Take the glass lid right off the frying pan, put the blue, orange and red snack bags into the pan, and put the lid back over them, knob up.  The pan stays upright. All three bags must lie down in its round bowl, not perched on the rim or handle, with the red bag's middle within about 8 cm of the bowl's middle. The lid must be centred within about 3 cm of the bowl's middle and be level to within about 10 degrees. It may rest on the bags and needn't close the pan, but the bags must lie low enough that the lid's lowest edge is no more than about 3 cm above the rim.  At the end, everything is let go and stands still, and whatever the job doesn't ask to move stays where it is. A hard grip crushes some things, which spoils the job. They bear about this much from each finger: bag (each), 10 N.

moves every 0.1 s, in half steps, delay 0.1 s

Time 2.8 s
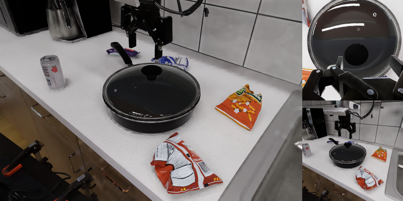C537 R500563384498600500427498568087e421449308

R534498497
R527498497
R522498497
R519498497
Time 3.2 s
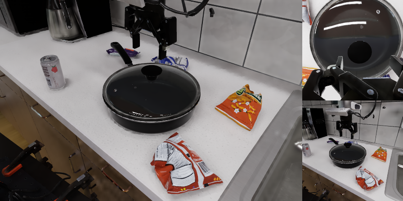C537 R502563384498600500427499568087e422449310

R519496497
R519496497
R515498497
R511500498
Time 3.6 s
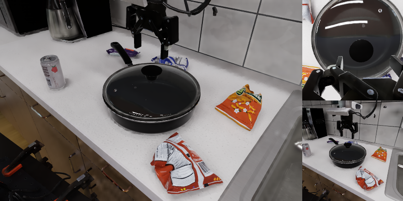C537 R504563384499600500426499567087e422449310

R504500499
hold
hold
hold
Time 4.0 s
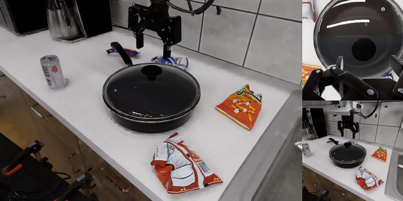C537 R505563383499600500426500567087e423449310

hold
R497506502
R497512502
R496518501
R496522501
R494524502
R493524500
R490524499
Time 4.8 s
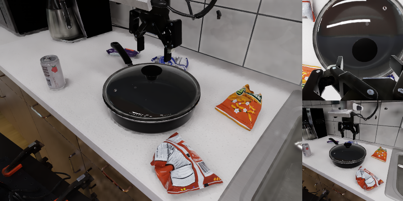C537 R505565384500600499426500567087e424450312

R489524498
R487524499
R487524499
R487520499
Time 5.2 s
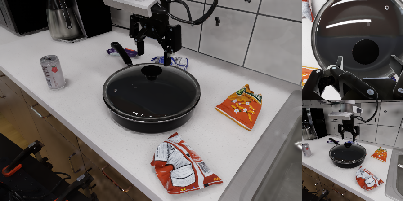C537 R505568384500600499426501567087e425450313

R488520500
R488520500
R488522500
R488524500
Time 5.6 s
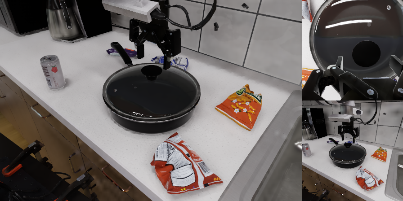C537 R505571384500600499426501567087e425450314

R488524500
R488524500
R488524500
R488524500
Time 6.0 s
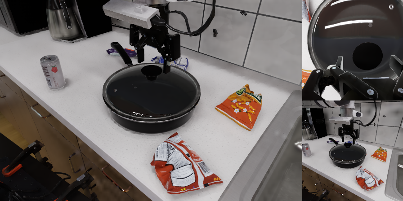C537 R505574383500600498425501567087e426451315

R488524500
R487524502
R487520502
R487514502
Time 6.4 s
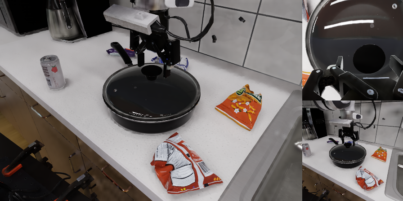C537 R505577383500600498425502566087e427451316

R487508502
R487504502
R487504502
R487502502
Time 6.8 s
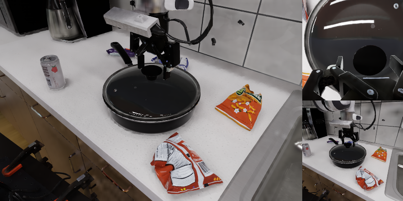C537 R505578383500600498425502566087e428451317

R489500502
R491498501
R496496501
R497494499
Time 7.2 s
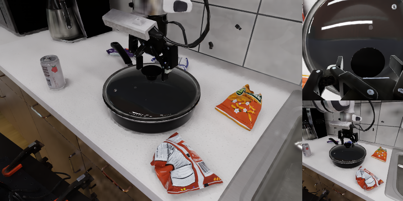C537 R504579384500600499426500567087e428451317

R497494499
R497496499
hold
hold
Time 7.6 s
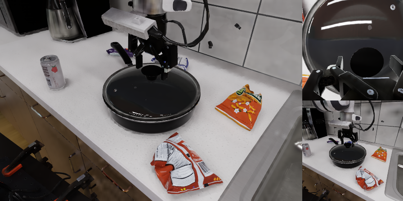C537 R504578384500600500426500567087e427451316

hold
hold
hold
R500500500499500498460
R500500500499500498460
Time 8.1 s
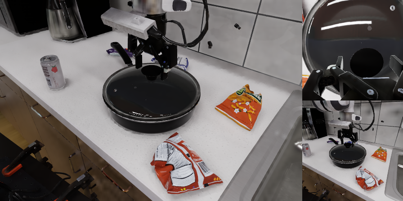C537 R504578383500600500426500567086e427451316

R500500500499500498460
R502500499499500498460
R502500499499500498460
R502500499499500498460
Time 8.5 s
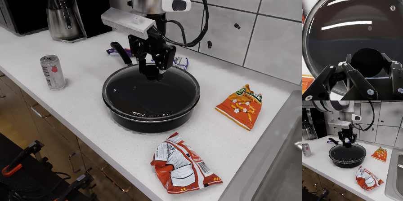C537 R503578384500600500426500567059e427451316

R502500499499500498460
R502500499500500500460
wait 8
R502486499
R502472499
R502436499
R502400499
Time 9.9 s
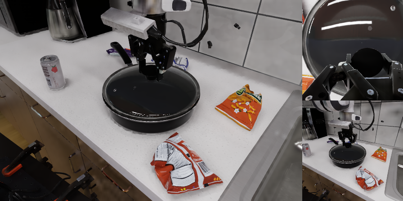C537 R503578384500600500426500567059e427451315

R502404499
R503418501
R503446501
R503466498
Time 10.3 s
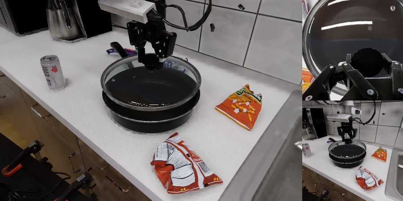C537 R503569384500600501425499566059e424450312

R504474499
R504476499
R506476501
R507480503
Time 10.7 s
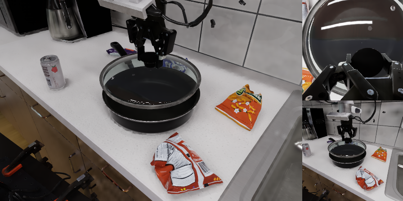C537 R503568383500600500425500566059e423450311

R504486502
R501494502
hold
R497504499
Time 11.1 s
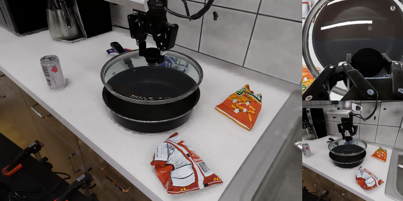C537 R504565384500600500426500567059e423449311

R498504501
R478496517
R456486536
R436484551
R423484562
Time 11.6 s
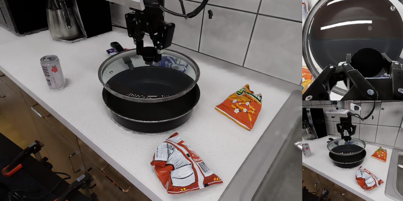C537 R501565386499600500426500567059e422449311

R421486561
R423490557
R423494555
R427496552
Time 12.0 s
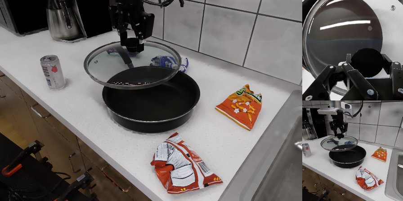C537 R489563396500600500426500567059e420449311

R425496554
R424494556
R426494558
R425492561
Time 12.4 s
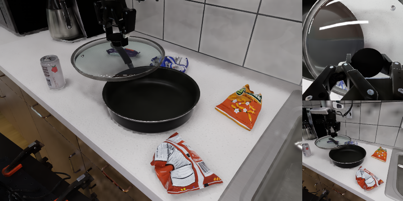C537 R478562405500600500425500567059e418449312

R426494562
R428496561
R428500566
R429504567
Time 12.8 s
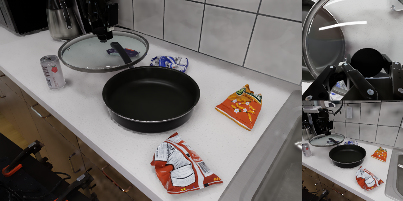C537 R466560413501600500425501567059e416449313

R430506569
R430510572
R428510573
R430510572
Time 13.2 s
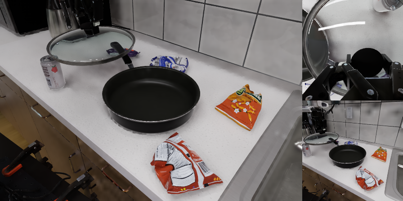C537 R455560422501600500425500567059e416450316

R429510575
R429510575
R431512574
R431512574
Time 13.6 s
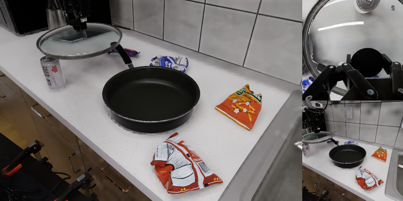C537 R443560431501600501426500567059e415451321

R429512575
R429512575
R429512575
R429514575
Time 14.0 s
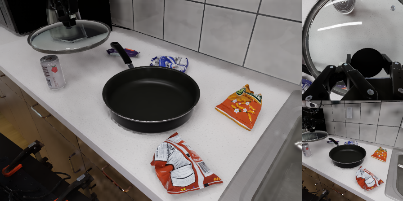C537 R432559440501600501426500567059e415453327

R433514572
R452514558
R457514552
R465514545
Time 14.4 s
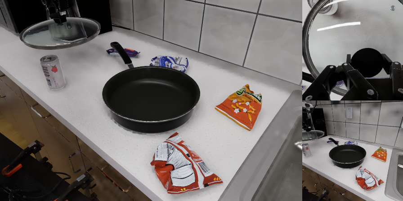C537 R423560448501600501426500567059e415455333

R467514541
R467512538
R471514533
R475514531
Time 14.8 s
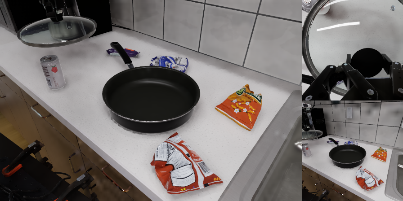C537 R418560452501600501426500567059e415457337

R479514526
R479514526
R479514523
R479514523
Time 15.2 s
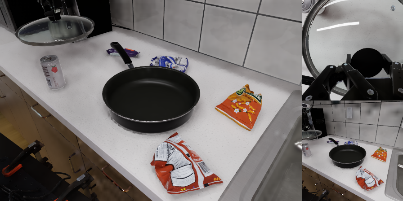C537 R416560455501600501426500567059e414458339

R483514518
R488514515
R492514513
R493512512
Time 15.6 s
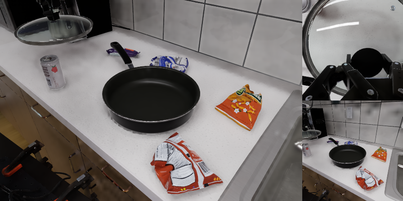C537 R415560456501600501426500567059e414458340

R492512510
R494512509
R495510508
R501504504
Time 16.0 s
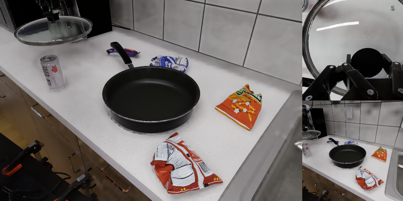C537 R414561457500600500426500567059e415459342

R503500501
R503498498
R501496497
R498498497
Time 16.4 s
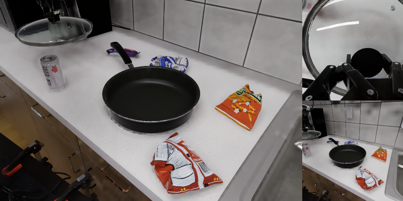C537 R414562458500600500426500567059e415460343

R498498497
R498498497
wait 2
R501528497
R499558496
R499580496
R501600502
R503606505
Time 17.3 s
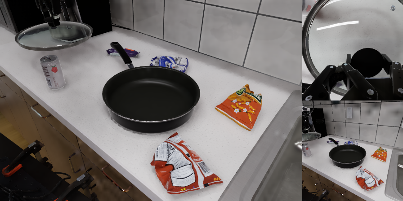C537 R413567457499600498426501567059e415461344

R504600507
R506574506
R507560507505502497490
R507548507505502497490
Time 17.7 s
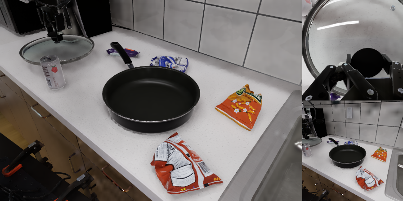C537 R413580456498600497425501566059e417464349

R506544506507502496490
R505542504507500496490
R505540504505500497490
R504536502
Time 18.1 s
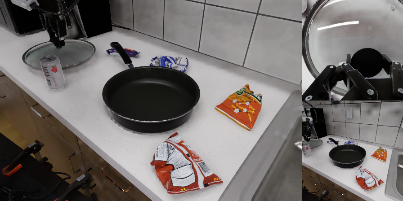C537 R413585457499600498425501567059e417466351

R505534504505500497490
R505532504505500497490
R505532504505500497490
R502528503505500497490
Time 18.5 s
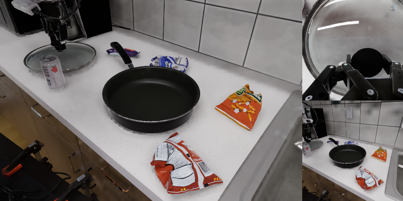C537 R413589457498600497425501567059e417467352

R502522503505500497490
R504518502504500495490
R504514502504502495490
R502512503507502496490
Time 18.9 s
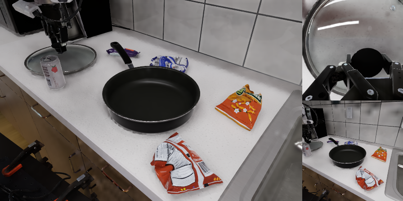C537 R413591457498600497425501567059e418468353

R502512503505500497490
R502512503505500497490
R502510499
R502508499
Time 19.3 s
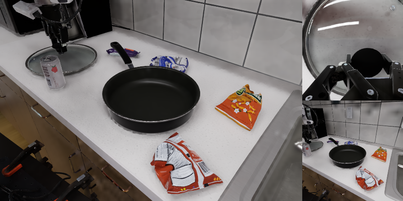C537 R414591457499600499426500567059e417468353

R501504497
hold
R501502497
R499502496
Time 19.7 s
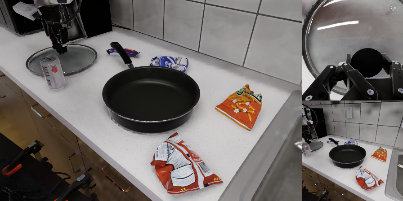C537 R414592458500600499426501567059e417468354

R499502496500500500526
R499502496500500500526
R499504496500500500526
R500504493497500499519
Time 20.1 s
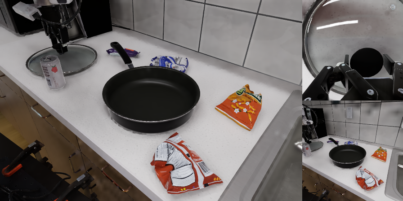C537 R414592458500600501426500567069e417468353

R500502493497500499510
R499502496
hold
hold
